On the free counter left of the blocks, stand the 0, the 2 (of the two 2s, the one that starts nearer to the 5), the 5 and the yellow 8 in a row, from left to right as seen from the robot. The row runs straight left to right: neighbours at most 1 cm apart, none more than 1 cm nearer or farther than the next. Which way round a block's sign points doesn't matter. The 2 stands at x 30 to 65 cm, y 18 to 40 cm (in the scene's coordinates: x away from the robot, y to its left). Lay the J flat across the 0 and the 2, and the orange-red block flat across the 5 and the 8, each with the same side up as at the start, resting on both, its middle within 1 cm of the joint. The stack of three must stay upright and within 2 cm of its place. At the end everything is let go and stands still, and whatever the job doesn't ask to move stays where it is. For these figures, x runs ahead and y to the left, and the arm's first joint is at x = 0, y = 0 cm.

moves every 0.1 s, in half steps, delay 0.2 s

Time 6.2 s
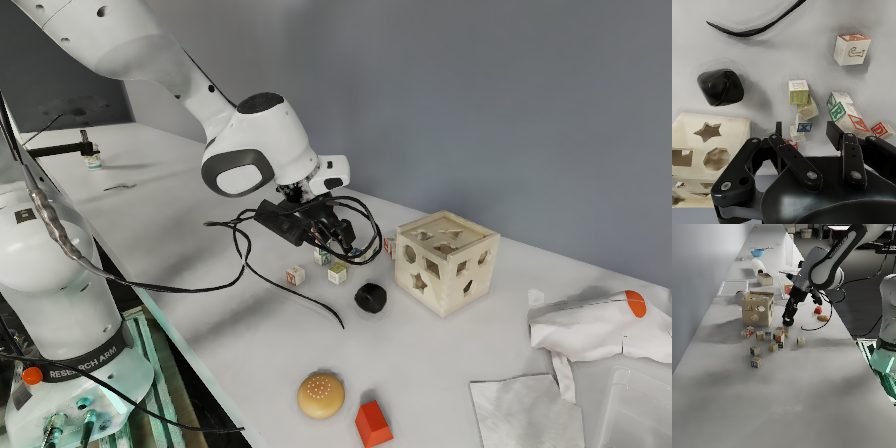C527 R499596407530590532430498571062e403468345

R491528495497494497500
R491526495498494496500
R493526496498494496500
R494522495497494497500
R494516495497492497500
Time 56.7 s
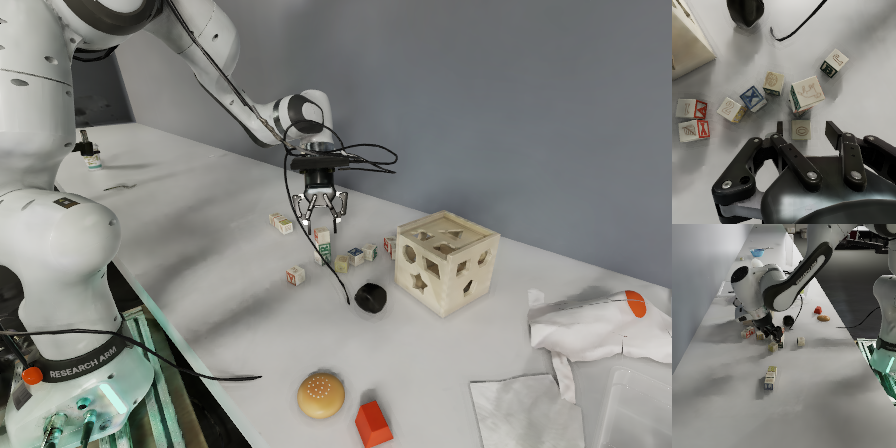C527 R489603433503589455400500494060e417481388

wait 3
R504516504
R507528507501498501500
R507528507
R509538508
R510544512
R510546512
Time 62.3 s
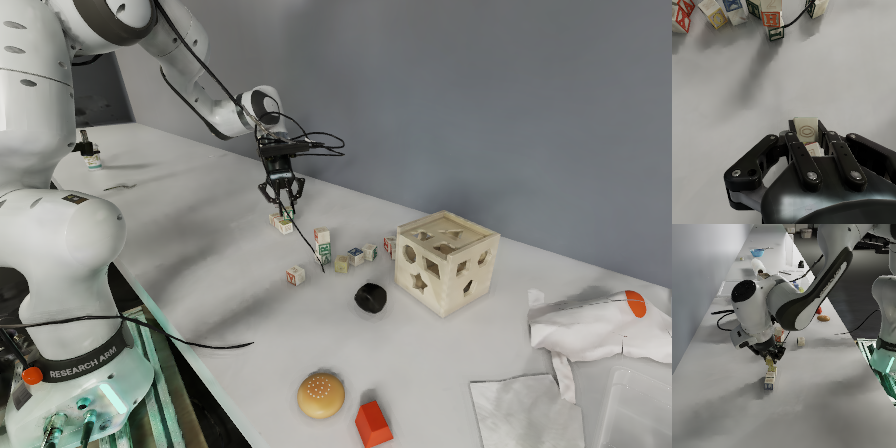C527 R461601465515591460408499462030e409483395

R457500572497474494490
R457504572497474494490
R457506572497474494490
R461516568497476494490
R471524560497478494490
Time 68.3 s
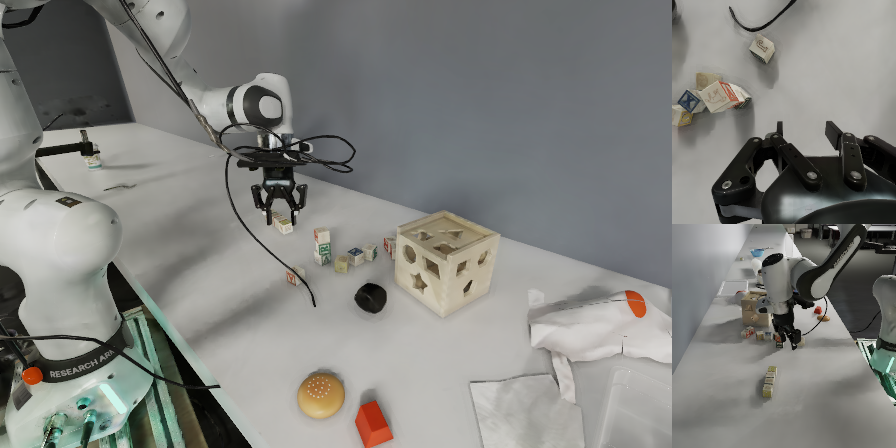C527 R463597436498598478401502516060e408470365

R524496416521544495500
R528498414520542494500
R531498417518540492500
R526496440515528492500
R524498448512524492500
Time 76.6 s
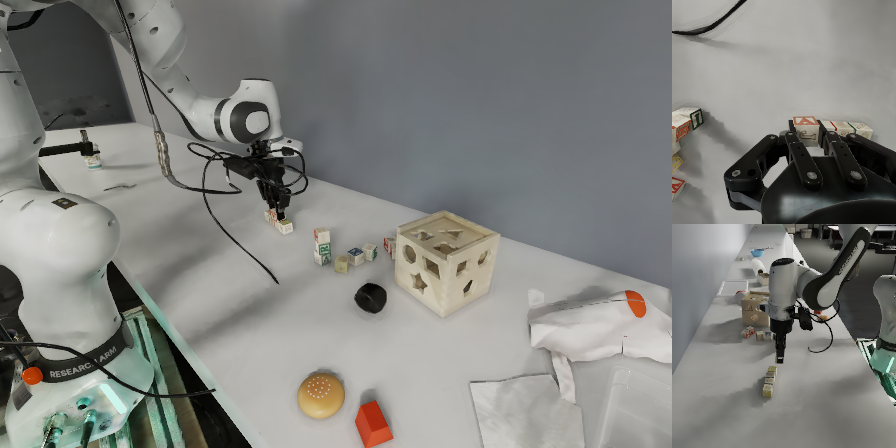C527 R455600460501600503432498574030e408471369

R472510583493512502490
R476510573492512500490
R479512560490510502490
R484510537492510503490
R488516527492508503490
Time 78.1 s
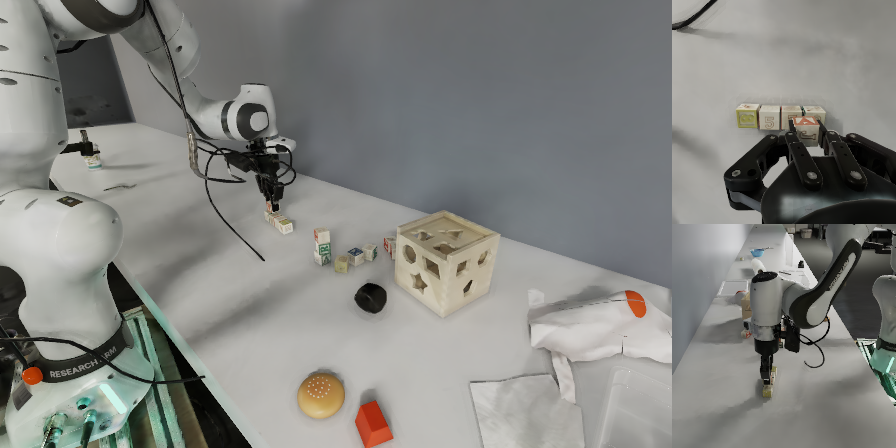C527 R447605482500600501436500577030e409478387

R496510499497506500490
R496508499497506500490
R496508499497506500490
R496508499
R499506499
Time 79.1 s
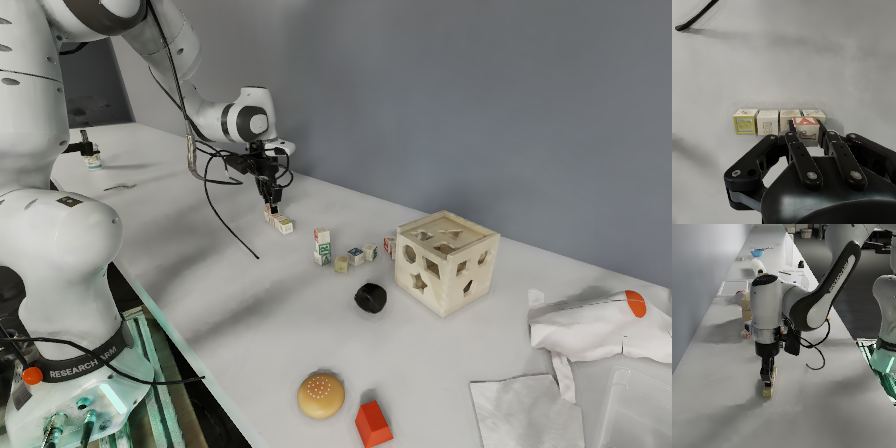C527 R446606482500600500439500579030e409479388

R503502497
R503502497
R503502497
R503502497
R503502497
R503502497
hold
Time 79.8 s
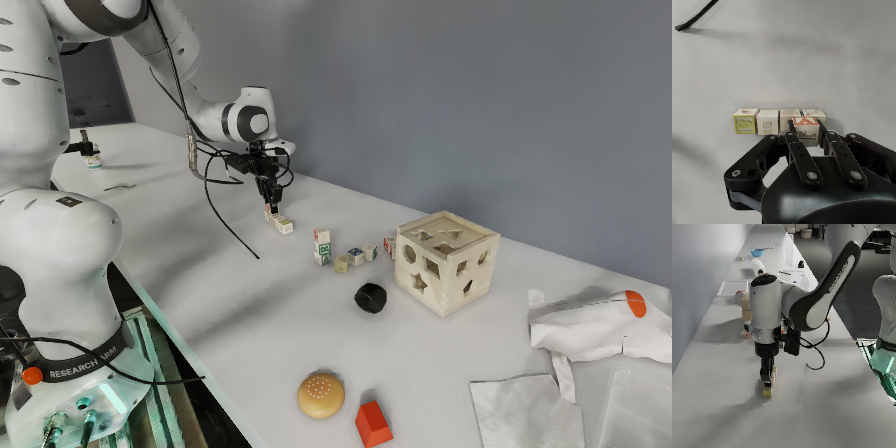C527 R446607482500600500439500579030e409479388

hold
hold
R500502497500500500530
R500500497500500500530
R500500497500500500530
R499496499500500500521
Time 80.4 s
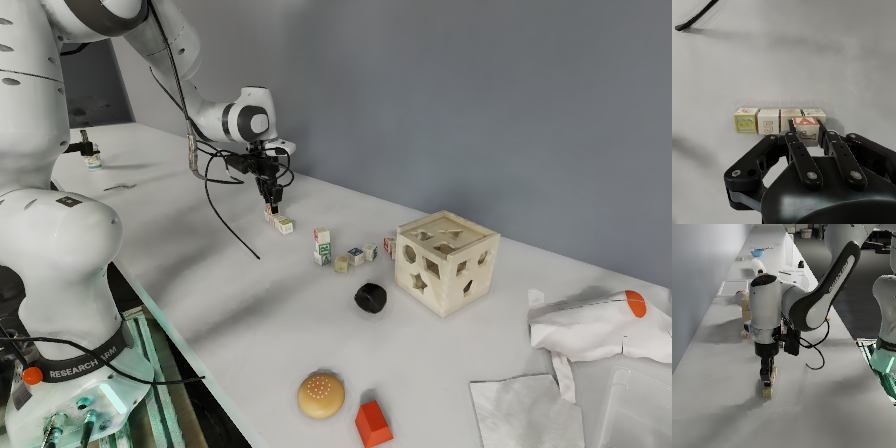C527 R447607482500600499439501579034e409479388

R497466503503500500512
R496438504
R498412496
R499394486
R507398460503502500500
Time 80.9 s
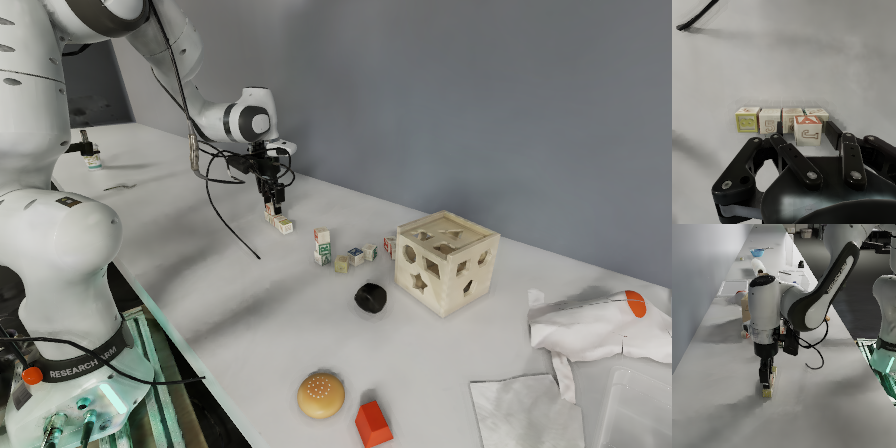C527 R448605482500600499439501579060e409478387

R516410436503504500500
R522432414501506501500
R525452397
R523466390501504501500
R520472387
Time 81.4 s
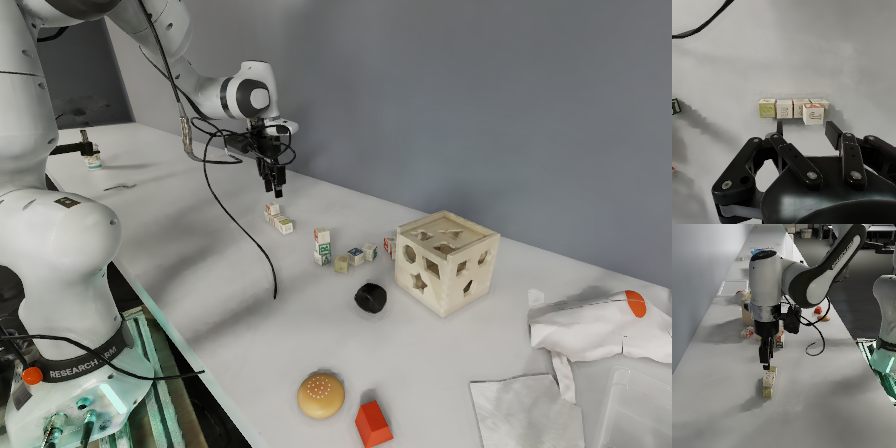C527 R452591476501600499441501581060e408474378

R517476388503500503500
R516478389
R517480390504498501500
R517484390504498501500
R516486392
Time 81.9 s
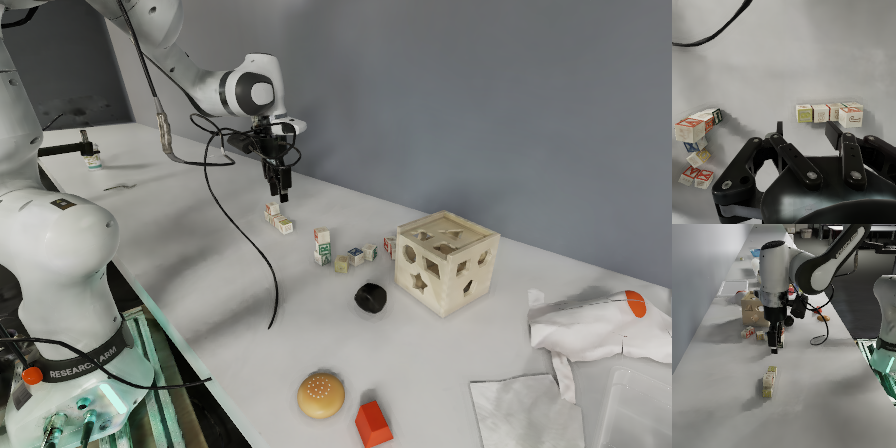C527 R459588458501600497445503583060e407470366

R516488395506498503500
R516490398507498501500
R516492398507500501500
R518494399507498501500
R516496400507498501500
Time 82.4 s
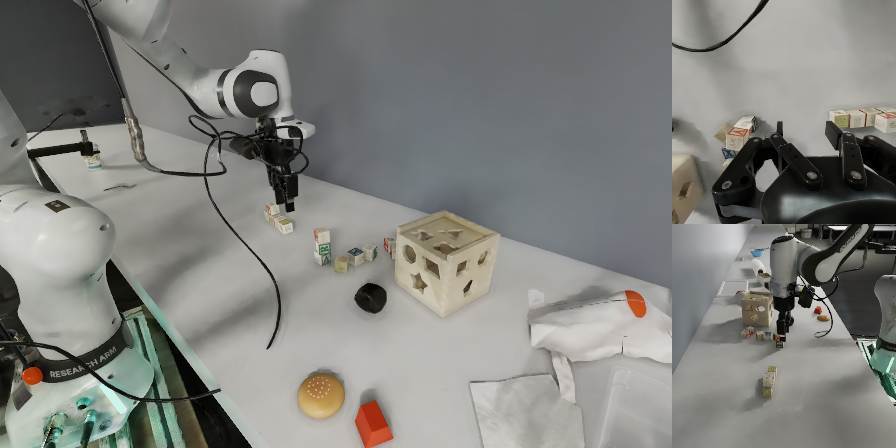C527 R466587440501600496447504585060e405468354

R516498403507498501506
R518498405508498500506
R516500406508498500505
R518500407510498501500
R517502409510498501500
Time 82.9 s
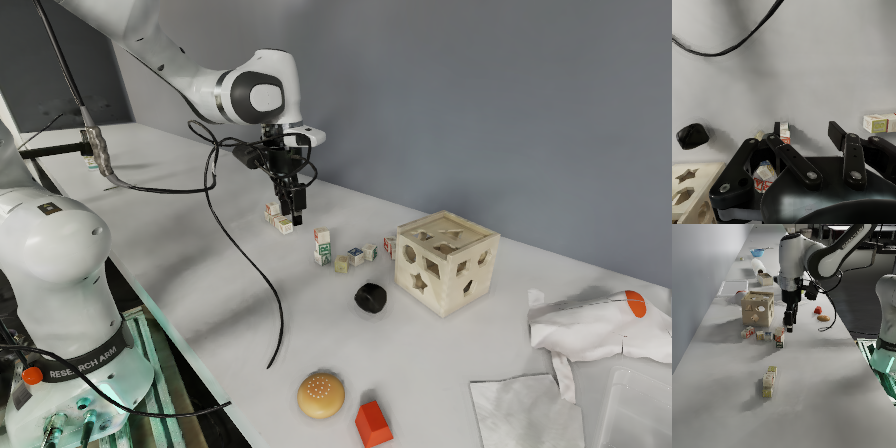C527 R473587422500600495450504587066e402468345

R518504410510498501500
R518504413508498500500
R520506414510498498500
R518506416510498498500
R520508417510498498500
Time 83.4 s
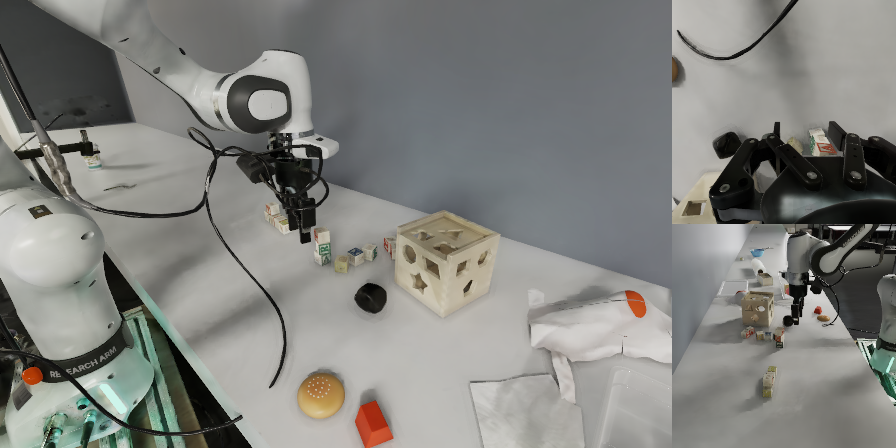C527 R479588404499600495454504588066e399469338

R521508419510498498505
R523510420510498498505
R524510421511498497500
R523512423511498497500
R524514424511498497500
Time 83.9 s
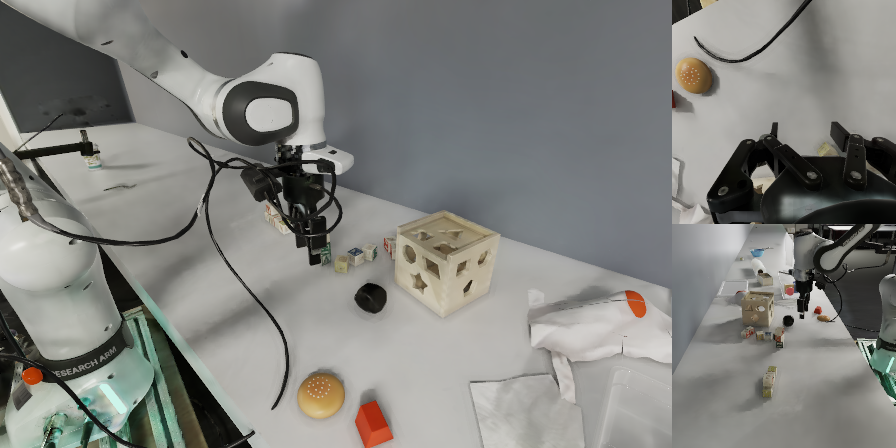C527 R485590386499600495457504590072e396469333

R524514424510498495500
R527514424510498495500
R528516425510498495500
R530518424510498495500
R533520424507498496500
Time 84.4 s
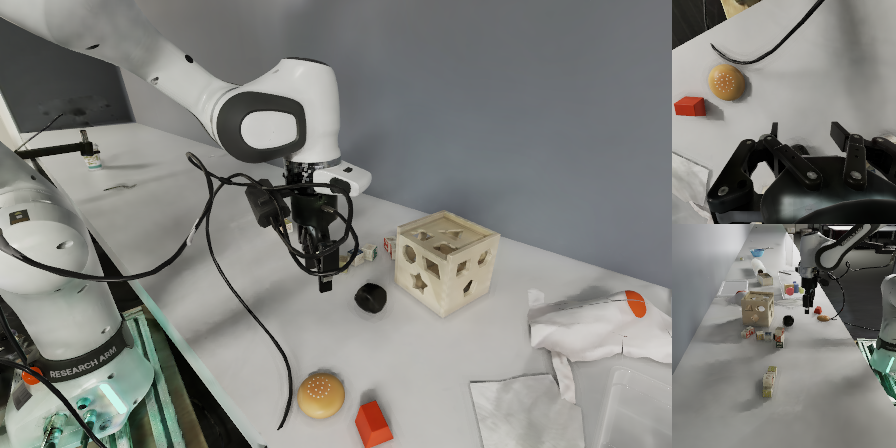C527 R491592369498600496460503592072e395470331

R537520422507498496500
R541520424504498496500
R545520422504498496500
R548520419504498496500
R549520418504498496500
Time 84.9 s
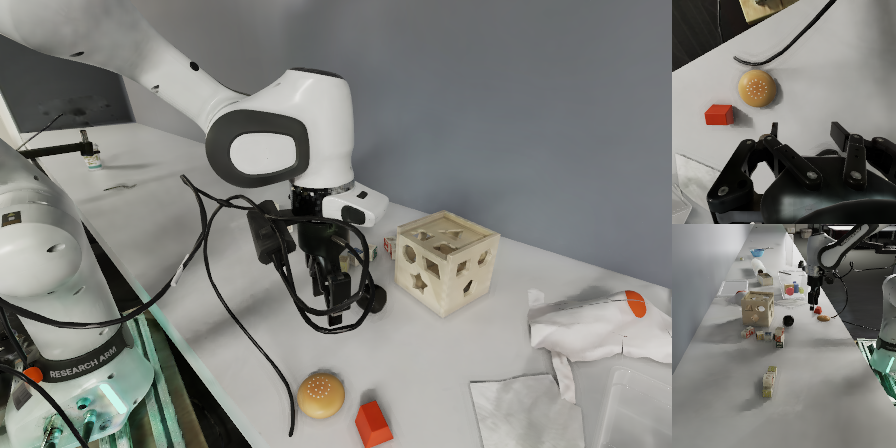C527 R496594352498600498463501593072e396470331

R549522418504498496500
R550522420506498497500
R550524426506500497500
R542518449504498496500
R538518456504498496500
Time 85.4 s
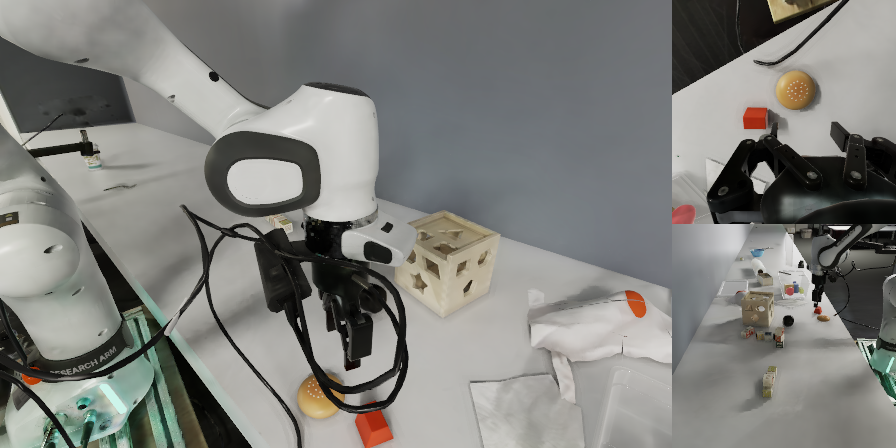C527 R502597335498600498465501593072e402470333

R536516465504498496500
R534516466504498496500
R534514469505498494500
R532514475505498494500
R529514483505498494500
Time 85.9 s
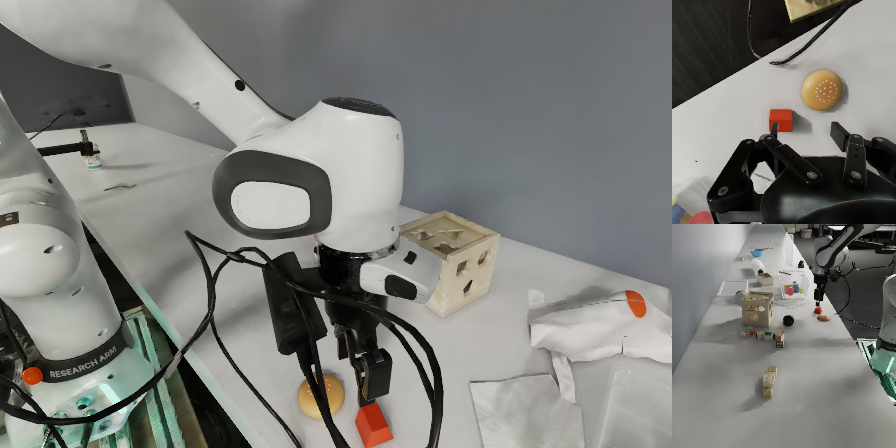C527 R506600325498600498466501594072e408470338

R528512488503496494500
R525512491503496494500
R525510491503496494500
R525510491504498493500
R524508492504498493500
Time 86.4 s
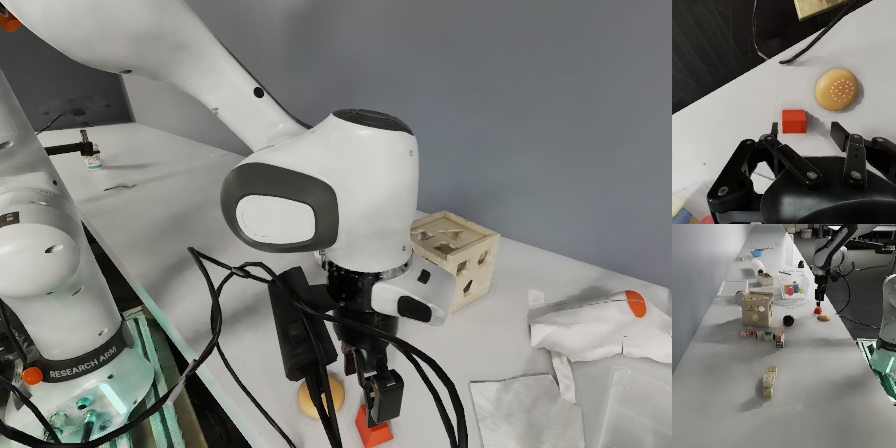C527 R508602321497600498466501594072e413470341

R520506496504498493500
R518504501505496494500
R517502505505496494500
R517500505504496493500
R516500507504496493500
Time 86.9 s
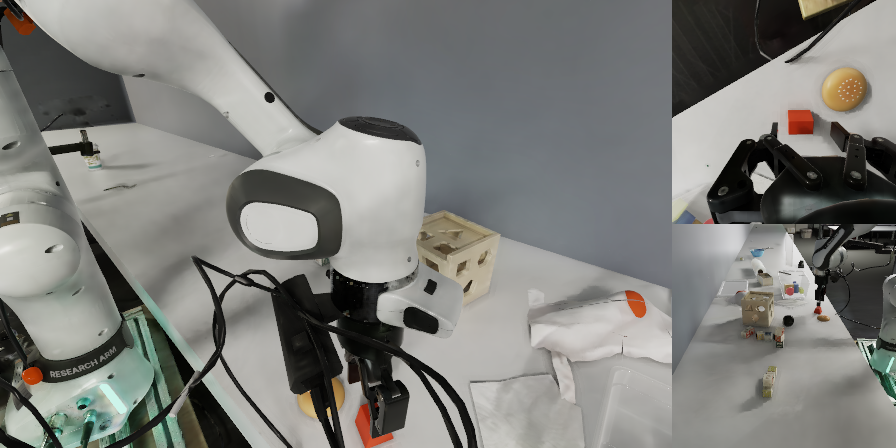C527 R509603318497600498467501594072e416470343

R514500508504498493500
R513500507505498494500
R507502504
hold
hold
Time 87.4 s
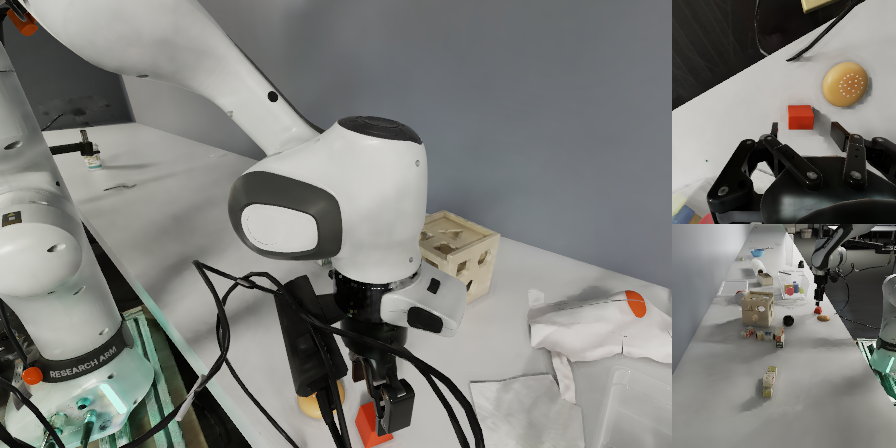C527 R511603319500600500466500594072e416471344

hold
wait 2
R501516499
R506530497500504500500
R504530496
R503536494
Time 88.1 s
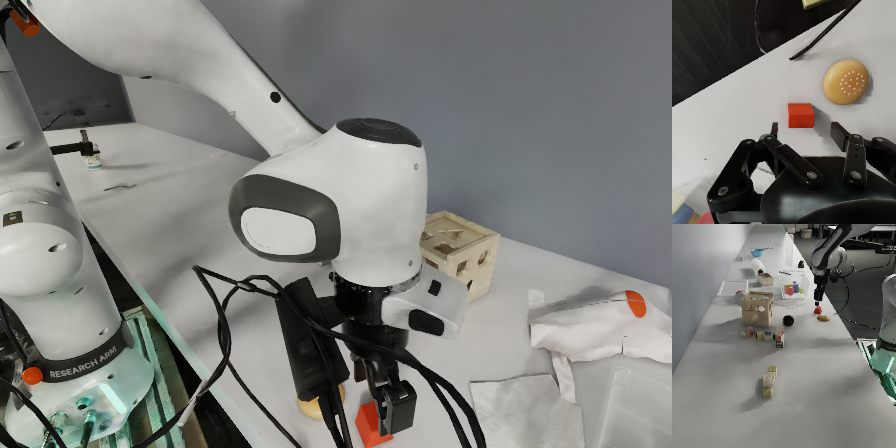C527 R512604319501600501466500594072e417471344

R501536496
R501532499
R500524500
R499520501
R499520501
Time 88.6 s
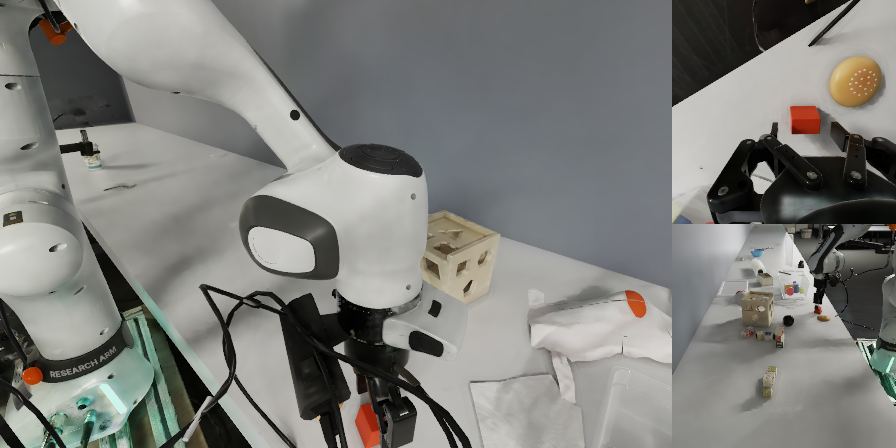C527 R512610319500600500467500594072e423473350

R497520503
R496516502
R494516500
R493516502
R492512503
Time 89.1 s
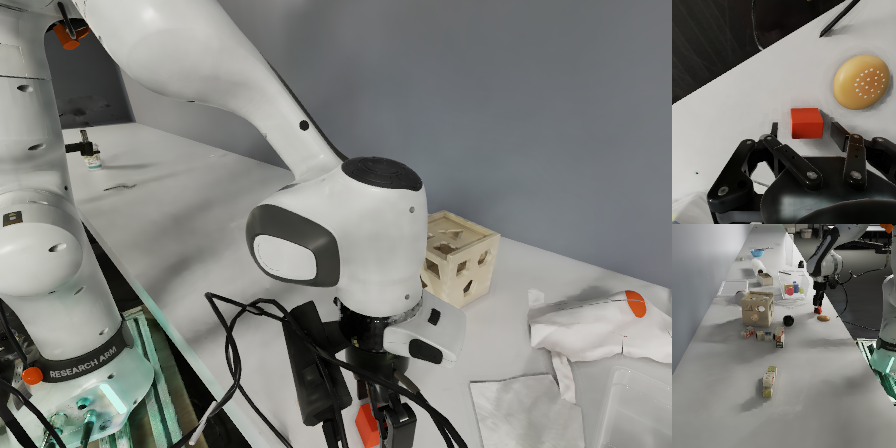C527 R512612319500600499467501594072e426474352

R492510503
R493506504
R494504503
R494504503
R494504503
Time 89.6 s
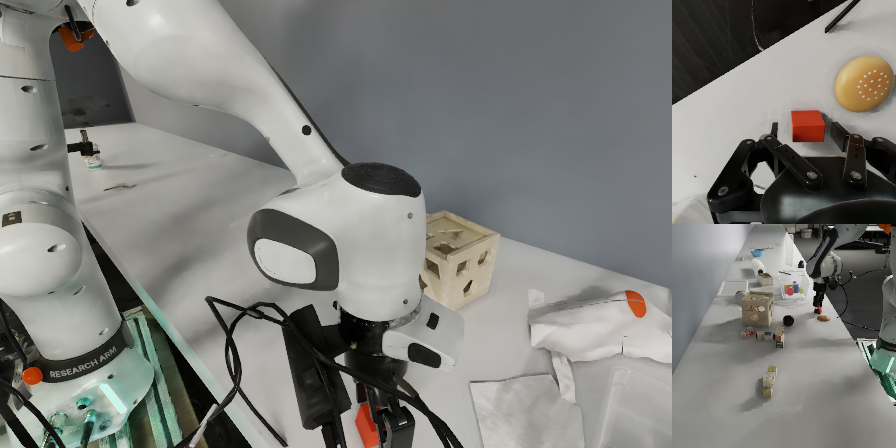C527 R512614319500600499467501594072e427474353

R494504503
R496502504
R499498504
R499498504
R500496503
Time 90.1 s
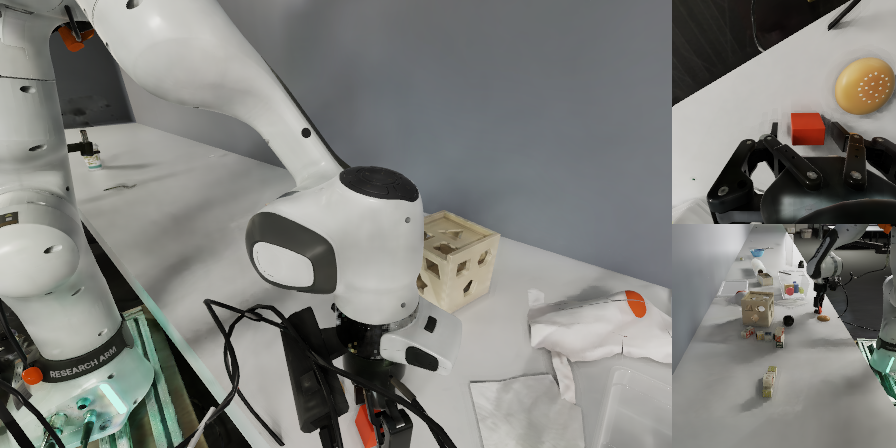C527 R511614319500600499467501594072e427474353

R500496503
R500496503
R500496503
hold
hold
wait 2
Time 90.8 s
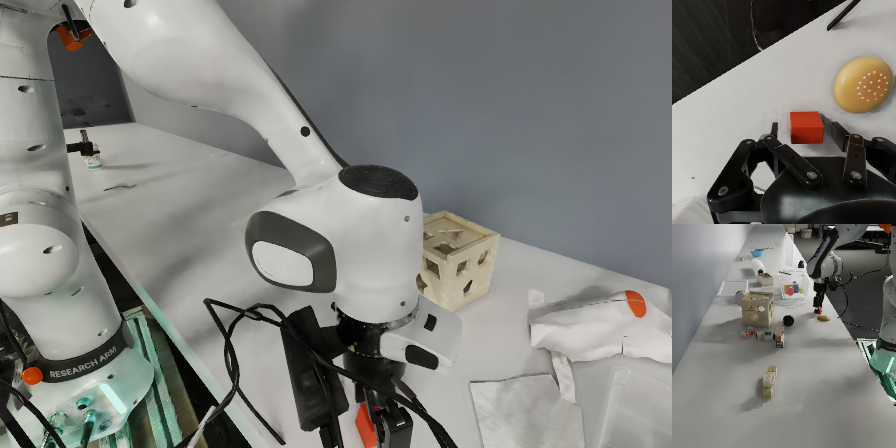C527 R511614319500600500467500594072e427474353

hold
hold
R499502499499500501460
R499502499499500501460
R499502499499500501460
R499500499499500501460
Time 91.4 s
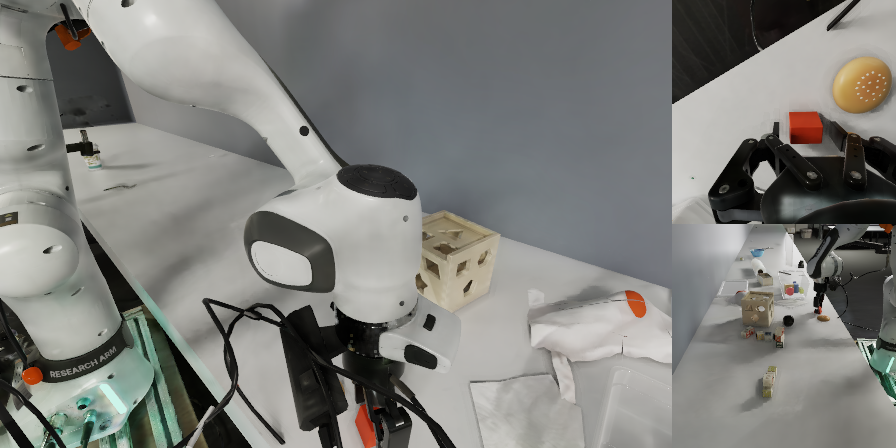C527 R511614319500600500467500594063e426474352

R499500499499500501460
R499500499499500501460
R499476499499500501461
R499452499499500501461
R492430514
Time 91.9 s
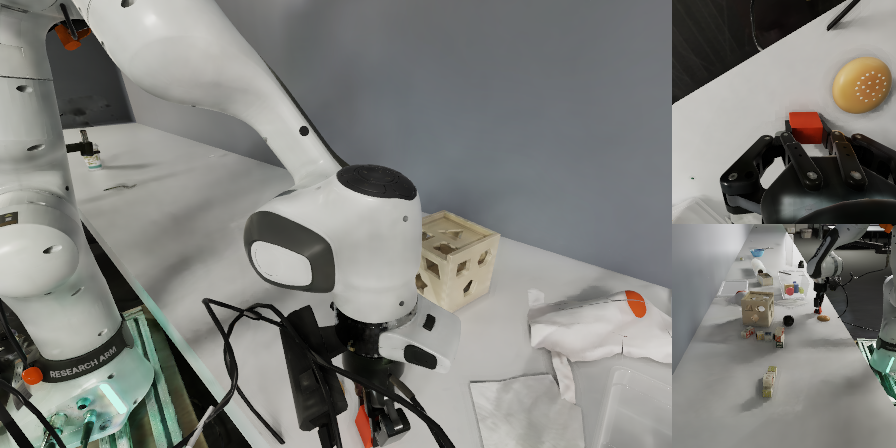C527 R511614319500600500467500594040e425474352

R484416535503500500490
R472422562507500498490
R460436581508500500490
R450454592508500500490
R444466598507500501490
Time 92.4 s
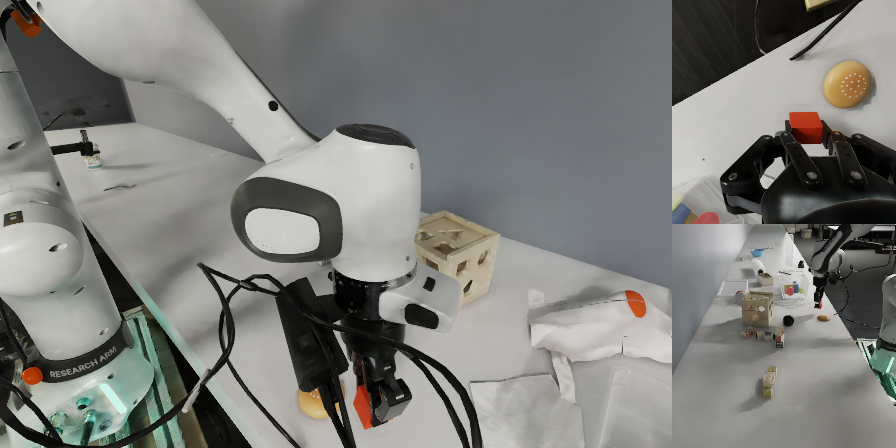C527 R510604321500600496464504593040e416471344

R442474594504498501490
R442478588
R442482583501498501490
R443484581
R442486580499500501490
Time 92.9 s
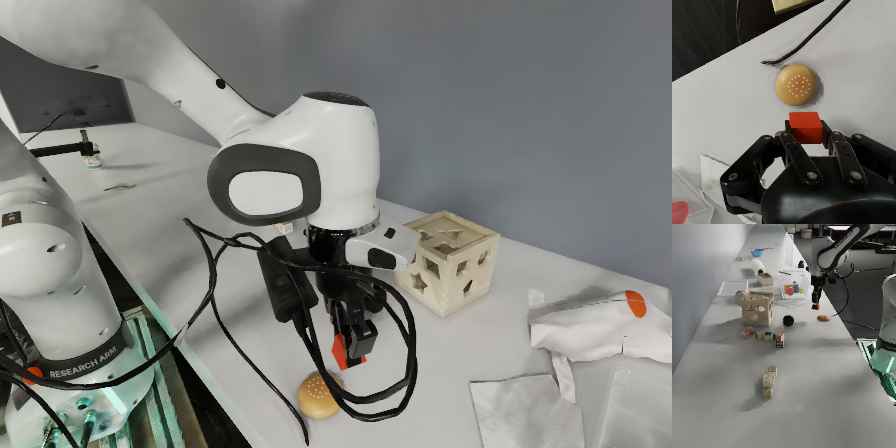C527 R502599339501600500461501592040e402470334

R443486578499500501490
R443488578499498501490
R445490577
R448492577497498503490
R449492578
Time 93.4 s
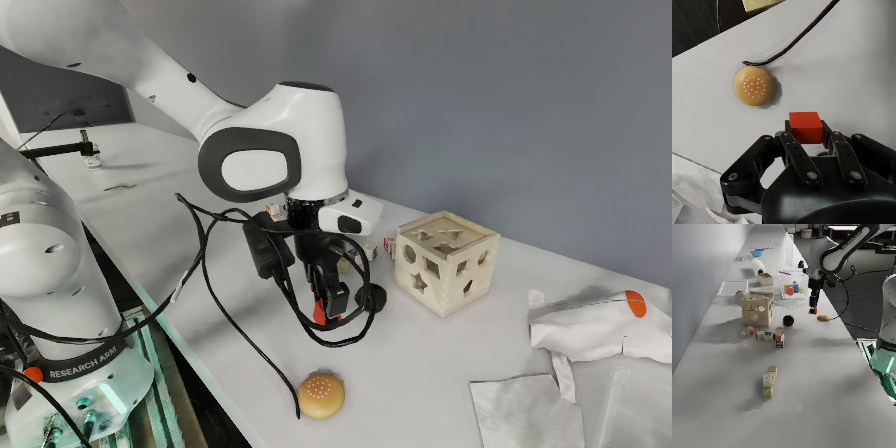C527 R494597356502600501458500591040e395470331

R449494581497498503490
R449494584
R449496587499498504490
R451498588
R452498589500500506490
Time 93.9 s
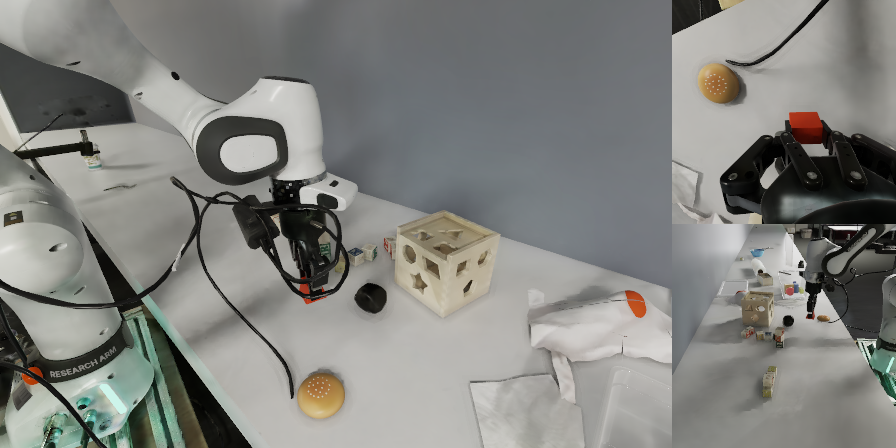C527 R487596372503600500454501589040e392470330

R452500589500500506490
R454500591500500506490
R455502592500500506490
R458504592499500507490
R462508593499500507490
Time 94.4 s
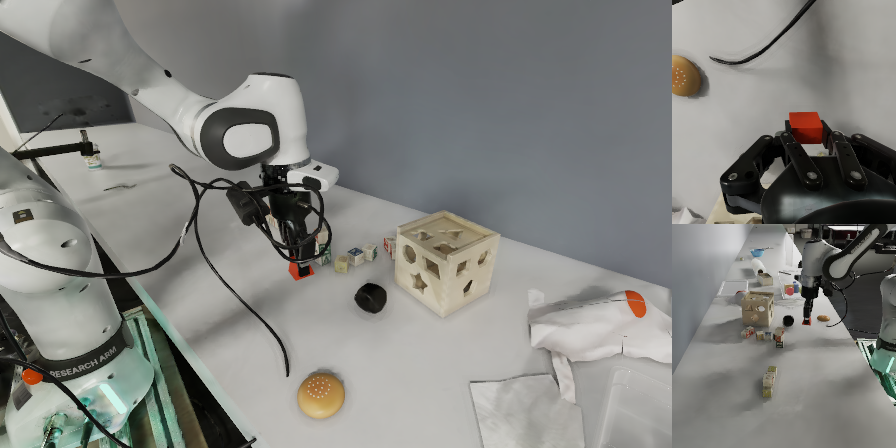C527 R479595388503600500451501587040e393470331

R467510595497500506490
R472510597497500506490
R478510603497500503490
R482510604497500503490
R484512605497500503490
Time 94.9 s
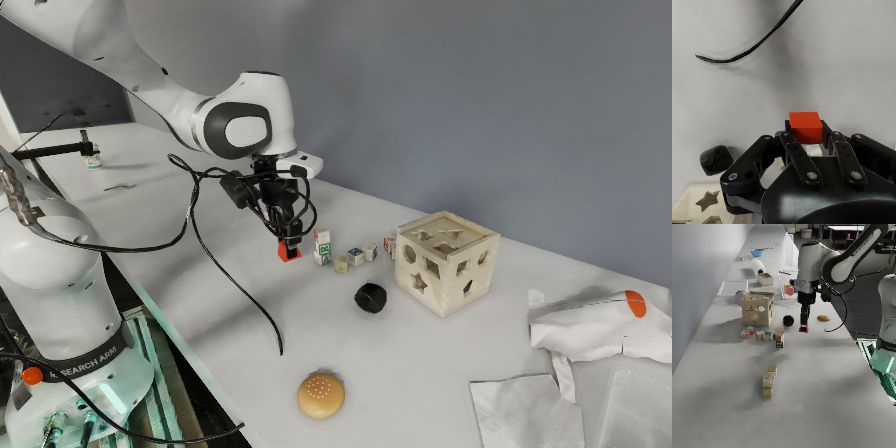C527 R471595404502600501447500585040e395469335

R483514607
R484516608499500504490
R485516609
R485516609497500503490
R484518611497500503490
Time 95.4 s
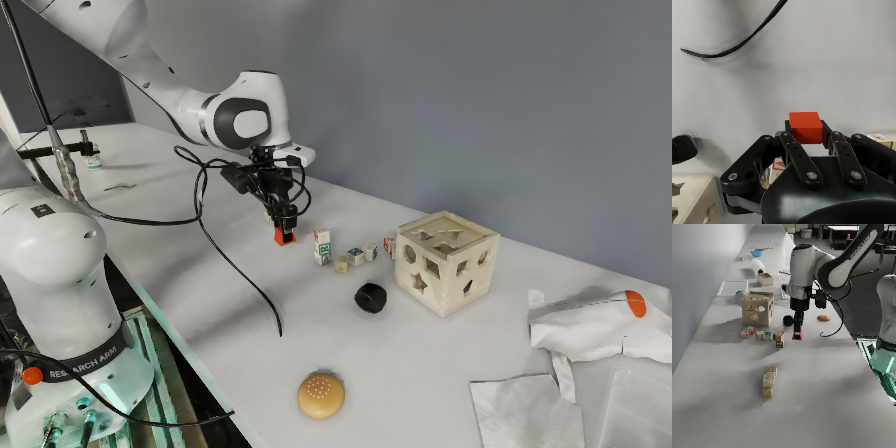C527 R467596421502600501444500583040e400468344

R484520614
R484520614499500504490
R484522614
R486522612499500504490
R484524614
